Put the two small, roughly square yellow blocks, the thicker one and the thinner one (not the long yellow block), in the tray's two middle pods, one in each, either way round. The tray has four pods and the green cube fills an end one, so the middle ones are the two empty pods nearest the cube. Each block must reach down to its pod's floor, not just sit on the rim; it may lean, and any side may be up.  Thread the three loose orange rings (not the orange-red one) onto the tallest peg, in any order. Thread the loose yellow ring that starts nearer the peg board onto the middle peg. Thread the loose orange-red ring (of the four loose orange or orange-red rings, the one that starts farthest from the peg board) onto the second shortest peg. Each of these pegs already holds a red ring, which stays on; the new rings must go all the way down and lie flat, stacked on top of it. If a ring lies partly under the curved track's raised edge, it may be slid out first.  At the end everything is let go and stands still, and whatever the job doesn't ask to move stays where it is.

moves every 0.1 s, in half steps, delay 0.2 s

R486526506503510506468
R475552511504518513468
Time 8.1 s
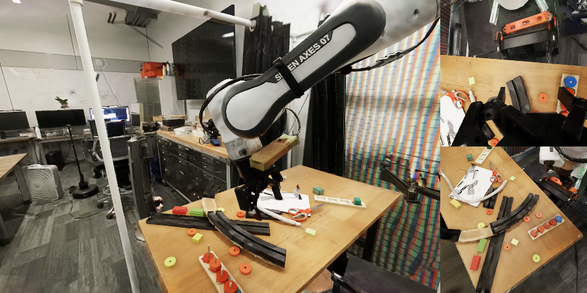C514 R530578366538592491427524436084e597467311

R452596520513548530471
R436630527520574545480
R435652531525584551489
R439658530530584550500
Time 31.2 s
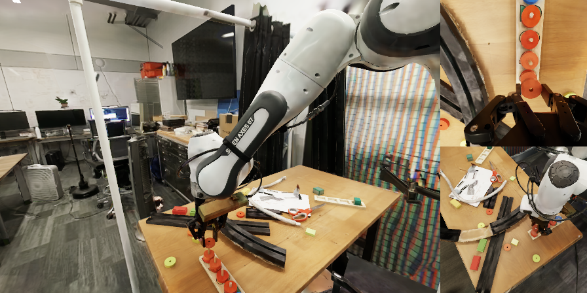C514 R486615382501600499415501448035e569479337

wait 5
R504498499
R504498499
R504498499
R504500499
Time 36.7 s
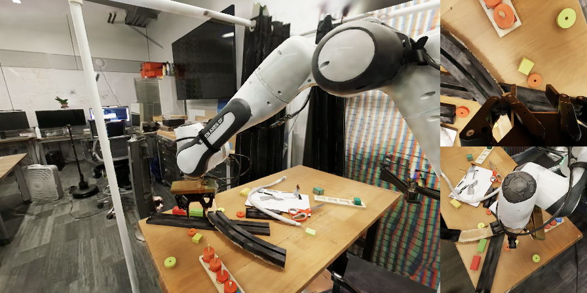C514 R472613413500600503400500498050e558491348

R477524503493506501500
R483500497494504503500
R487486496494504503500
R490482493
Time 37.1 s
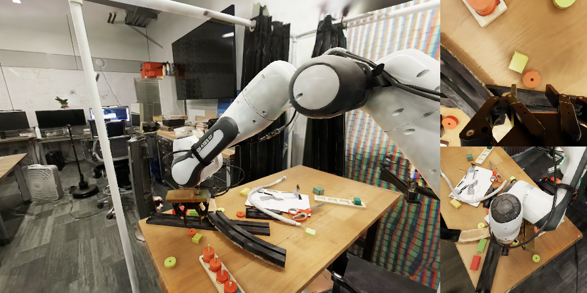C514 R468623417502600502400501504050e552500353

R493484493
R496486490
R497490492
R500492494
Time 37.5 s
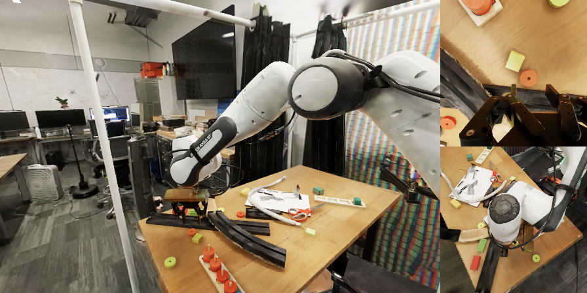C514 R467622417501600501400500505050e552501353

R501494496
R503496497
R504498499
R504498499
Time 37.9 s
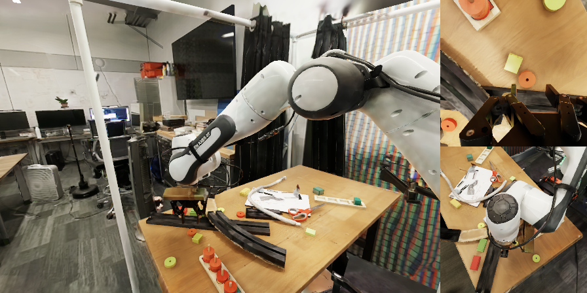C514 R466621416500600500400500507050e552501353

R503498500
R504498499
R504498499
R503498497
R503498497
hold
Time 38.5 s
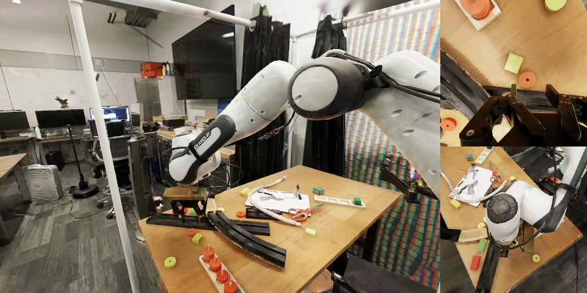C514 R466621417500600499400500506050e552501353

hold
hold
hold
hold
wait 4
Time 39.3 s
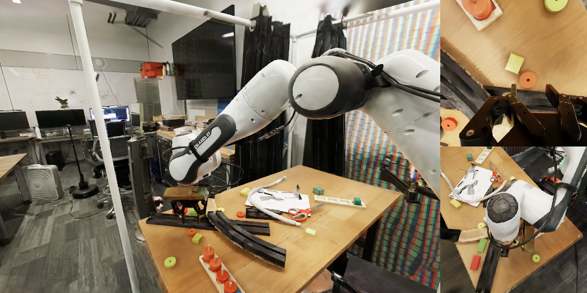C514 R467621416501600499400501506050e552501353

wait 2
R499522504
R499546507
R499558507
R494566511
R490560513
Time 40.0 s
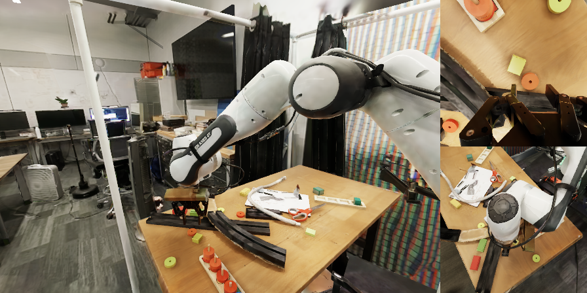C514 R468623415502600499400502506050e552501353

R486552514
R486536514504498504500
R484522516504498504500
R484516516504498504500
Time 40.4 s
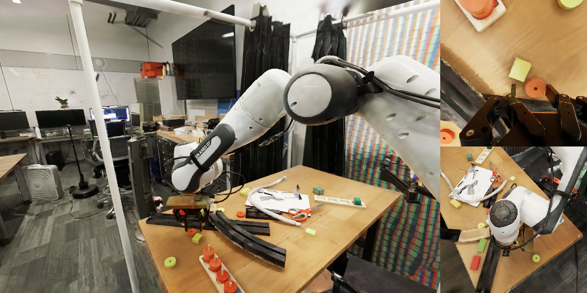C514 R469629415502600498400502506050e550504354

R484512516
R486512514
R486514514
R487514513
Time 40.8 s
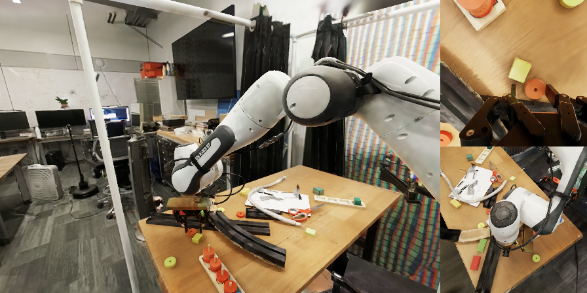C514 R469630415502600498400502506050e550504355

R490512510
R491506508
R493502507
R496498504
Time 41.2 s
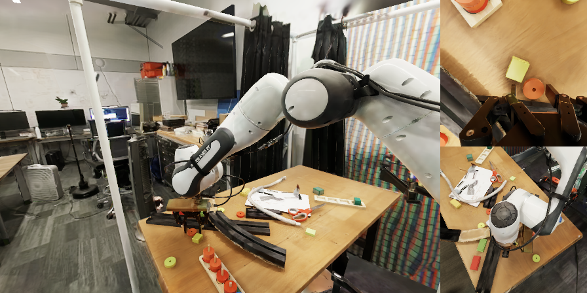C514 R468632416500600499400500505050e549505355

hold
hold
hold
hold
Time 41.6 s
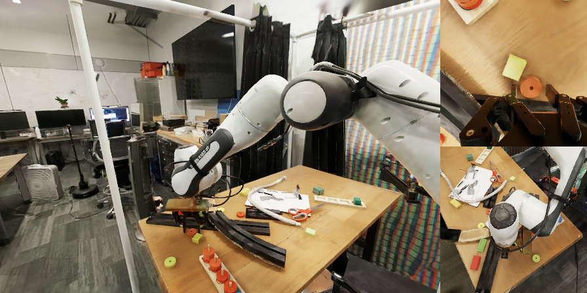C514 R467632417500600500400500505050e549506355

hold
hold
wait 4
R504500499499502499460
R504500499499502499460
